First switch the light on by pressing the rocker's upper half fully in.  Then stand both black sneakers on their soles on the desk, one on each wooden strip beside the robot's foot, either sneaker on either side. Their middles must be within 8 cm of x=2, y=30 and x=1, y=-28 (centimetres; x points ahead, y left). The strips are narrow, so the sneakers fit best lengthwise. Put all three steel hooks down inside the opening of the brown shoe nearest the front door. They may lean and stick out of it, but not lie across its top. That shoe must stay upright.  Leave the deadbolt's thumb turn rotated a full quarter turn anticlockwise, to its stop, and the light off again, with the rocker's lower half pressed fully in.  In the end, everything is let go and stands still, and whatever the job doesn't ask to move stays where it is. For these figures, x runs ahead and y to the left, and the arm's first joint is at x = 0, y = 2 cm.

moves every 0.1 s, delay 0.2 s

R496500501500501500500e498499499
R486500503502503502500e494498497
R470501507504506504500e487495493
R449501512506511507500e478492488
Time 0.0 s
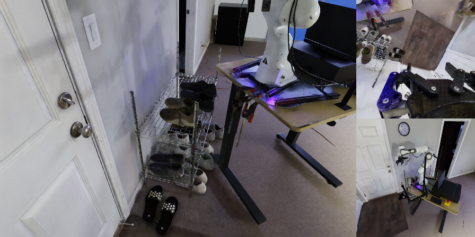C538 R558534416500597478513478403088e649470510

R430500516508515510500e468490483
R412501520510518512500e459488478
R399501524511520514500e450488475
R388502527511522516500e442490472
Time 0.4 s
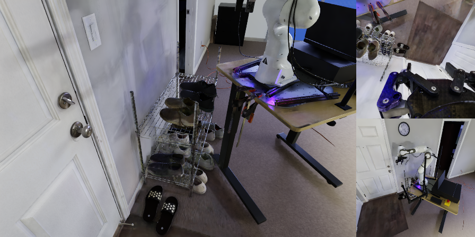C538 R545535421491598484505484401088e644469508

R380502530511522518500e436492471
R375503533511522520500e432496470
R373504534511521521500e429500470
R374506535511520522500e427505471
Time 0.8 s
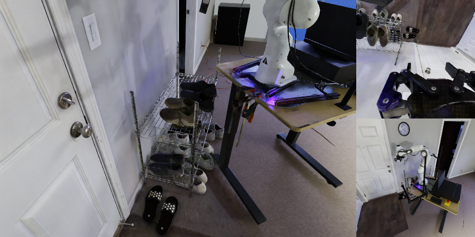C538 R514536430471596499486495401088e630466501

R377508535510517522500e427510473
R382511534509515522500e428514476
R390513533508512522500e431518479
R399515530508509521500e435521481
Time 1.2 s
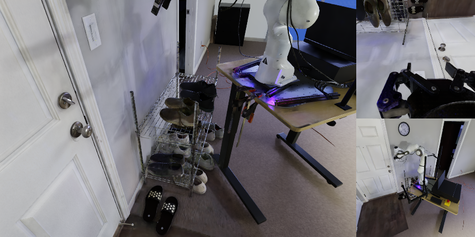C538 R474539444450585519466501406088e609467493

R409516527507506519500e440523485
R420517523506504517500e446524488
R431516519505502515500e453523490
R443514515504501513500e461521492
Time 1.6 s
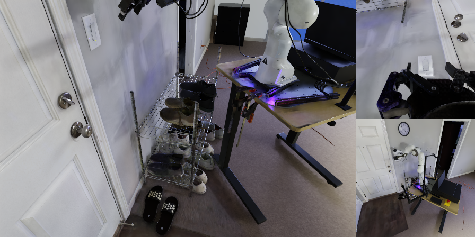C538 R451544453438573530458502409088e594472489

R455510511503500510500e470517494
R468505507501499507500e479512497
R480500503500499505500e488507499
R488496501500499504500
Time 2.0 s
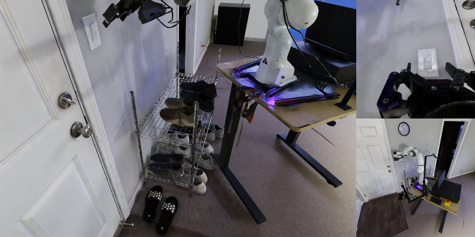C538 R436550458432564534457502410088e583477486

R492494500500499503500
R494494500
R495496500
R495497500
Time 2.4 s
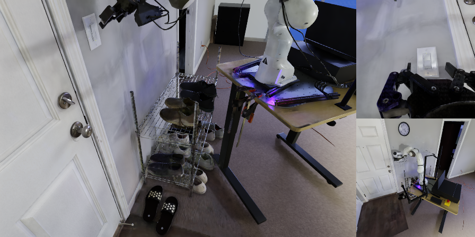C538 R433551458430563534457501410088e580479486

R496498501
R497499501
R498500501
hold
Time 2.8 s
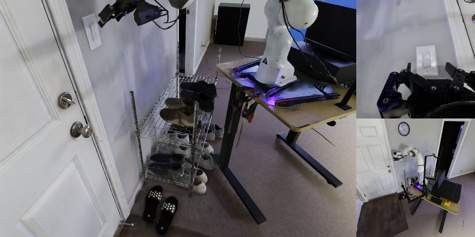C538 R432550458429562534457500410088e580479486

hold
hold
hold
R498501500500500500460
R496503502500500500460
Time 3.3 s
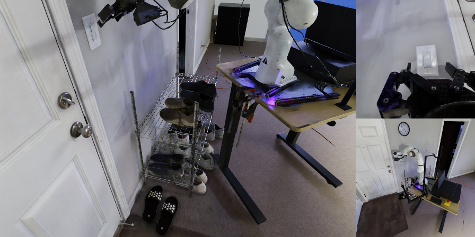C538 R432550458429562534458500409088e580479486

R495504502500500500460
R494505503500500500460
R493506503500500500460
R493505503500500500460
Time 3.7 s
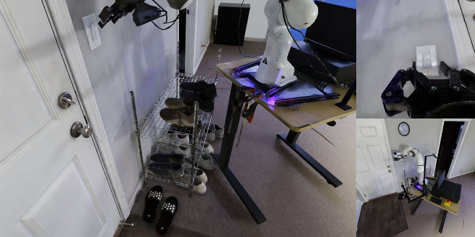C538 R431550459429562534458500409060e579479486

R493505503500500500460
R492505504500500500465
R493504503500500500475
R493505504500500500485
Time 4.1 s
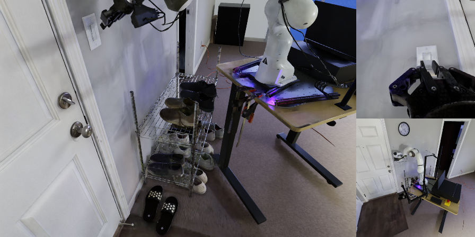C538 R429552460429562533457500410021e578481486

R492505504500500500495
R493504503
R492504504
R492504504
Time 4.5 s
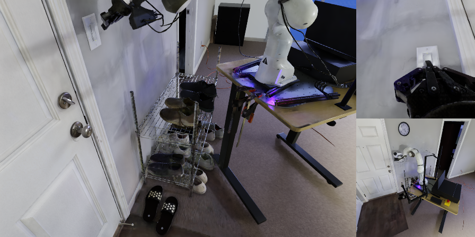C538 R427554461429562533457500410000e576482486

R493504504
R492504504
R491503504
R491502504
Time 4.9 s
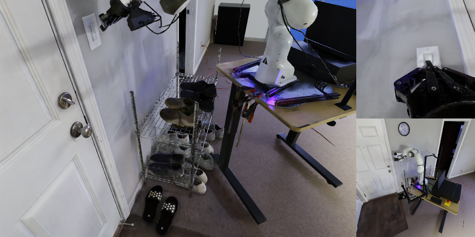C538 R425555461429562533457499410000e574483486

R491502504
R490501503
R491501503
R490500503
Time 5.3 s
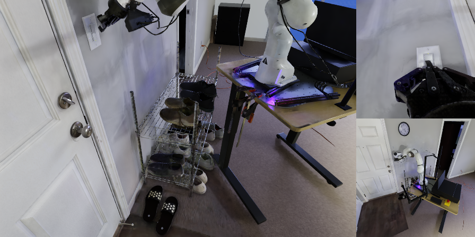C538 R423556462429562533457499410000e573484486

R490500503
R491500503
R490500503
R490500503
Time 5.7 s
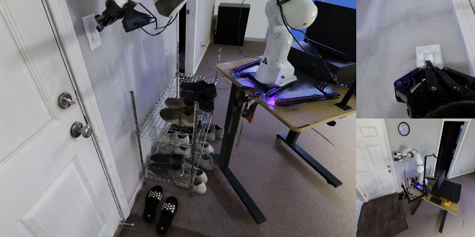C538 R421556463429561534456499410000e571486486

R491500502
R491500502
R490501502
R491501502
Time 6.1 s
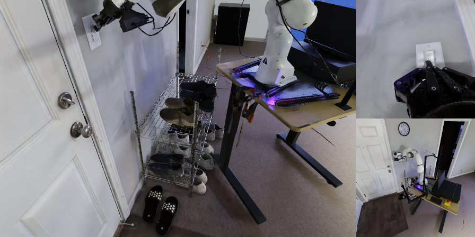C538 R418556464428561534456499410000e570487486

R488501503
R500500500500500500500
hold
hold
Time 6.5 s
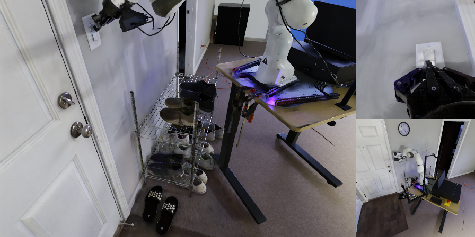C538 R418556464428561534457499410000e569487486

hold
R514500496
R529500492
R533500492
R546502496500500498500
R555503502500500497500
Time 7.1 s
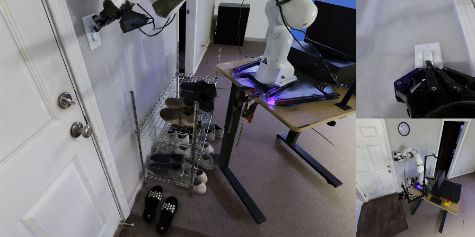C538 R419557462428561533457498410000e570486486

R554503507500500496500
R554507517499500494514
R553512525498499492500
R552516530497499491500
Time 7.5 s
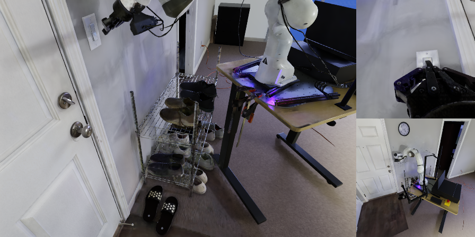C538 R429558461429562533457499410002e576482486

R551520535496499490494
R550522537496498488492
R550522537496498488493
R541515527497498490500
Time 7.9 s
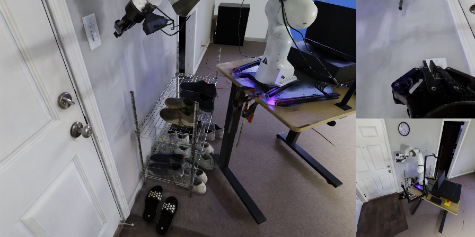C538 R439563468432567531458499409009e582477490

R540515526497498490500
R541516526497498490500
R543519530497498489514
R537514525497498491500
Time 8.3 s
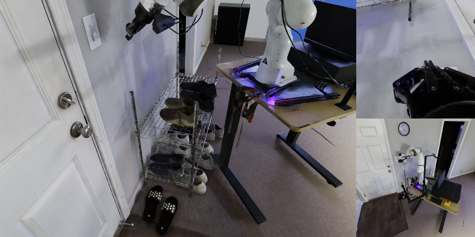C538 R447569477438573528459500409006e586474493

R537514526497498491500
R539516527497498490494
R542519530496497489492
R536514524497497491494
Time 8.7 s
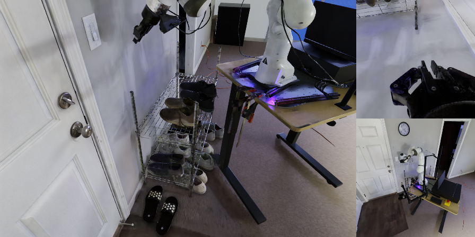C538 R454575485444579525460501408019e589473496

R537514525497497492500
R538515526497498491500
R542518529496498490500
R535513522497498492500
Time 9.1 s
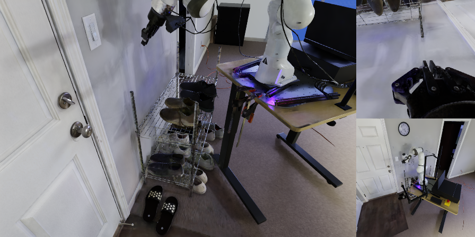C538 R460580493450584522461501408012e591472498

R536513524497497492505
R538515525496497491505
R541518528496497490505
R534513522497497492500
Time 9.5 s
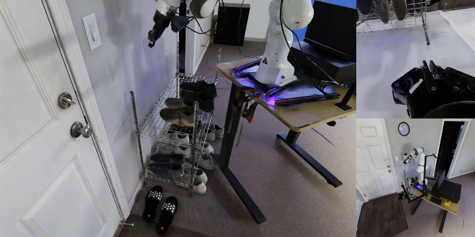C538 R467586500457588519462502407015e593471500

R535514522497497493500
R536515523496497492500
R540518527496497491500
R534513521496498493500
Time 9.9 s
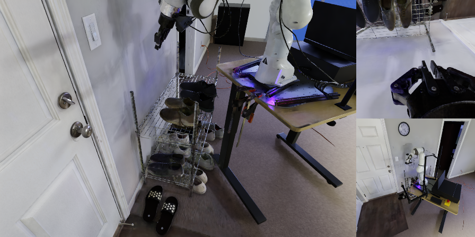C538 R474591508464592516464502407018e595470501

R535514521496498492505
R536515521496497491505
R540518525496497490500
R535514520497497491500
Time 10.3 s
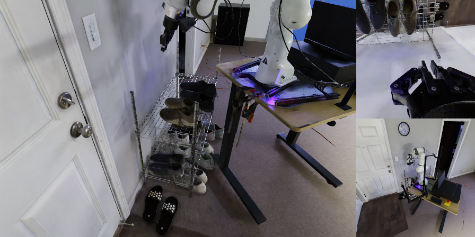C538 R481597516470594513465502406021e595470503

R536515520496497491500
R537517521496497490500
R540520524495497489500
R533516518496498491500
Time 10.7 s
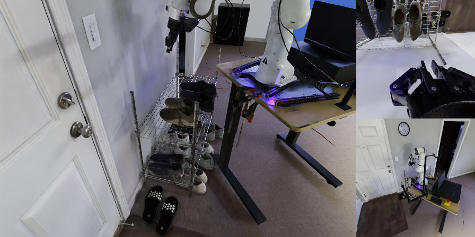C538 R488601524476597510467502406023e595470505

R533518518495498490506
R534520519495497489506
R535521520494497489505
R529517517495498491500
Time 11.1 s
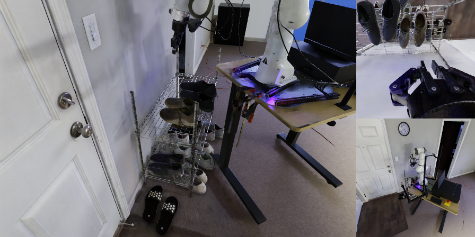C538 R496606532483598508468502405027e594471506

R526515514495498492500
R523513510495498493500
R521511508495498493500
R519510506495498493500
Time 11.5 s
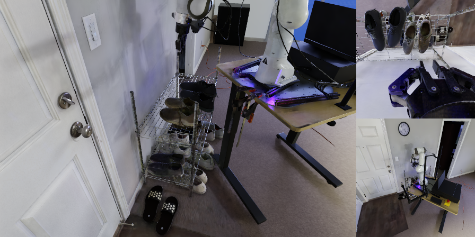C538 R503612540491599506469503405029e592471508

R516508505496498494500
R513506503496498495500
R512505502496499496500
R511504501496499496500
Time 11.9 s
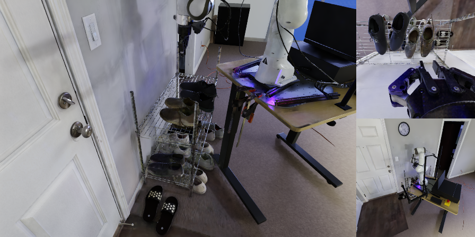C538 R507615543495600504470503405029e591472510

R511504501495499496500
R511504501495499495500
R509503499496499496500
R507501497496499497500
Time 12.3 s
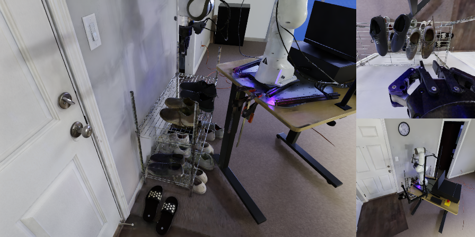C538 R509616545497600504471502404029e590473511

R506500495496499497500
R506500495496499498500
R506499495496499498500
R506499495497499498500
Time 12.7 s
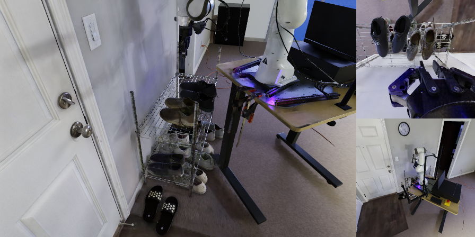C538 R509617546498600503471502404029e590473511

R505499496497499498500
R503499496
R501498497
R500498498
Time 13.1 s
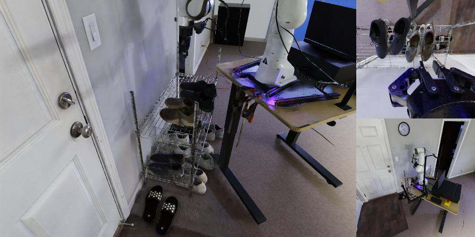C538 R511617546500600501471501404029e590473511

R500499499
hold
hold
hold
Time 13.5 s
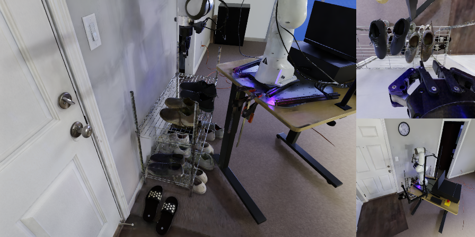C538 R511617545500600500472500404029e590473511

hold
R506512504497502500500
R511525509493504500500
R516538514491506500500
R515536514493505499500
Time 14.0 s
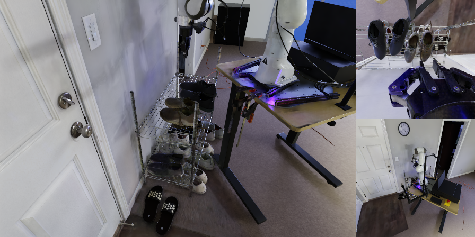C538 R511617545500600498471498404029e589473512

R514541515493505499500
R510543516493505500500
R509547518491506500500
R505539517494505500500
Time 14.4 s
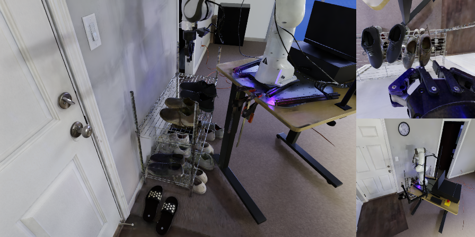C538 R517626548501599487465488407029e585476516

R506541519494505500500
R507543518493506500500
R509547518491506500500
R508540515493505500500
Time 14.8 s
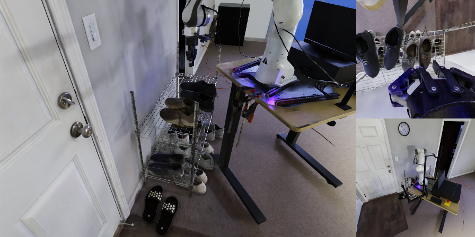C538 R521636552500598478460480411029e579482524

R509542516492505499500
R510543515491506499500
R511547516490506499500
R509539514492505499500
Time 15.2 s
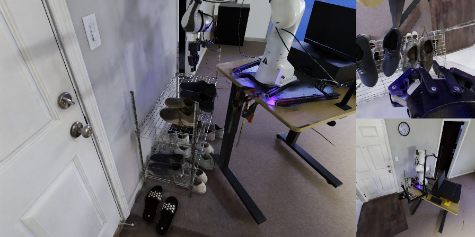C538 R524647556498595470455472415029e575488533

R511542515492505499500
R512544514492505499500
R514548514491506499500
R511541512493505499500
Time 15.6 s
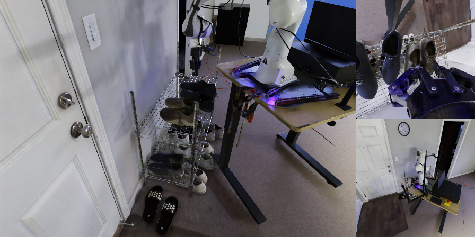C538 R528656560497592461450465421029e573496542

R513544512493505499500
R514545512492505499500
R516549512492505499500
R514542510494504499500
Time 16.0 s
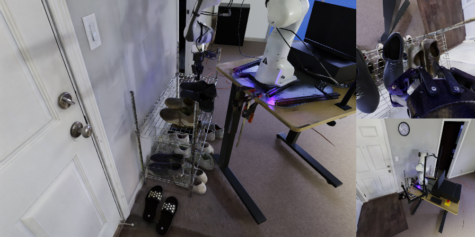C538 R532666563495589454446459426029e572506551

R516544510494504499500
R517546509494503499500
R518548509494503499500
R517542507496503498500
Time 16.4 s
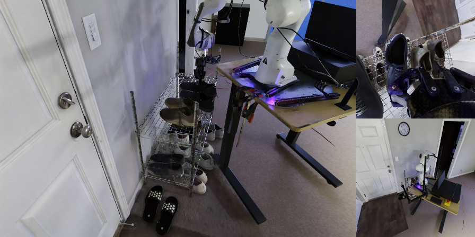C538 R536676566493585448443454432029e573516558

R517540506496502498500
R515536505497502498500
R514532505497501498500
R514529504498501498500
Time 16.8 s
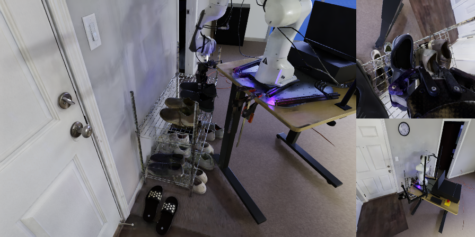C538 R540686568491582444441450436029e574525564

R514526504
R514523503499500498500
R513521502
R513519501498499497500
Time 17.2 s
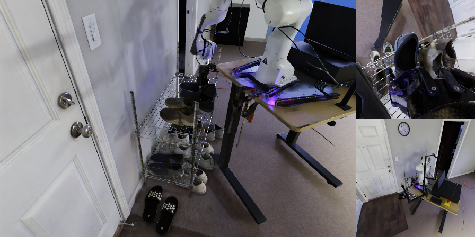C538 R542692569489581443440448439029e576531567

R513519501498499497500
R514519501499499497500
R515518501500499497500
R514515500500499497500
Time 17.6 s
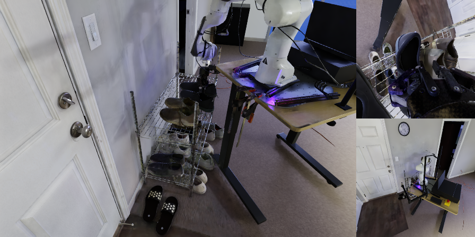C538 R543694570488580441440447441029e576534568

R513512500500498497500
R512511499500498497500
R512510499500498497500
R512510499500498497500
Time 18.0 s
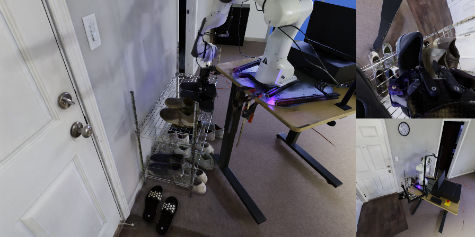C538 R543696570487580441439447441029e577536569

R512509499500498497500
R510507500501498497500
R506504501
R502501502
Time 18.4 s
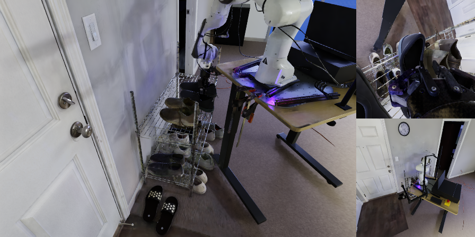C538 R545698570489579440440447441029e577537569

hold
hold
hold
hold
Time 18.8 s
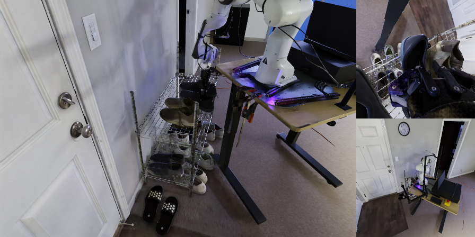C538 R546699570490580440439448440029e577538569

hold
R500502497
R501504496
R502505495
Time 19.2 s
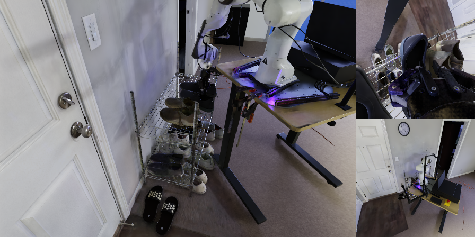C538 R546699570491580441439448440029e577538569

R503508494
R503509492
R503509492
R502509492
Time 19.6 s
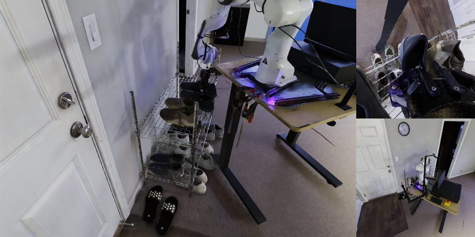C538 R546699569491580441439449440029e576539568

R500509492
R499508492
R498509492
R498509491
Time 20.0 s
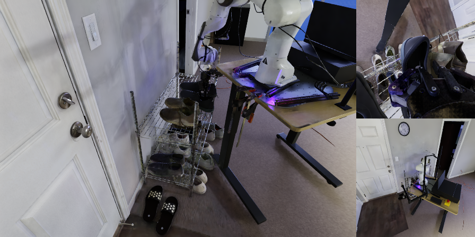C538 R547702568492580441439449439029e576540568

R498509492
R497510492
R497510492
R496509493
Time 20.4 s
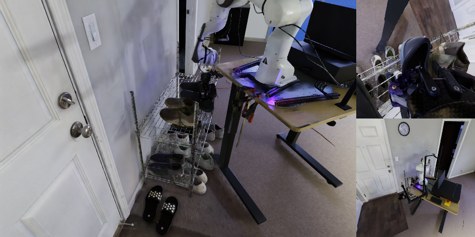C538 R547703566493580441439450439029e575541568

R495510493
R495510493
R495510494
R495511494
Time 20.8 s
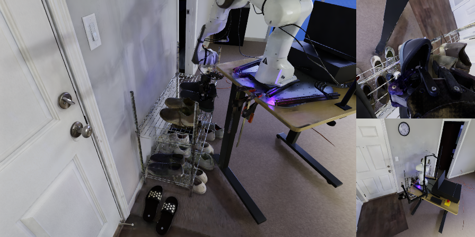C538 R548705564493580441439450439029e575543568

R494511494
R494511494
R494511494
R494512494
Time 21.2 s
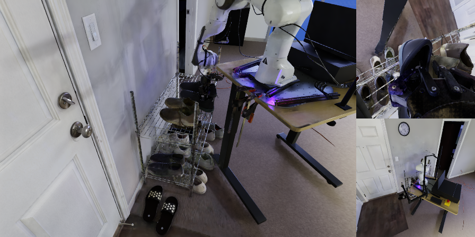C538 R547708562493580441439450439029e575545568

R494511494
R494511494
R494512493
R494513493
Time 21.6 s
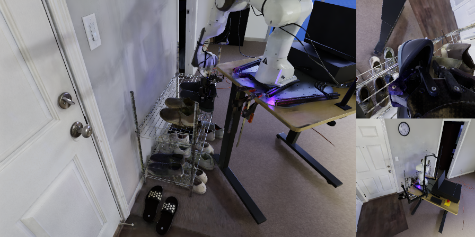C538 R547709561493580441439450439029e575546568

R494515492
R500500500500500500500
R500500500
hold
